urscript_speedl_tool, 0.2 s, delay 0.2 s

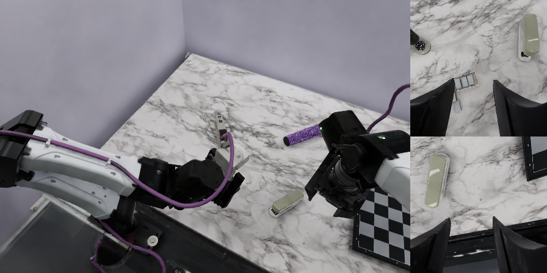R 277 579 253, 20 96 21, 75 -1 -66, 55. L 61 604 327, 70 44 57, 63 2 -78, 51. Camera 726, 0 79 61, 100 1 0

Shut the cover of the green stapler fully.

halt
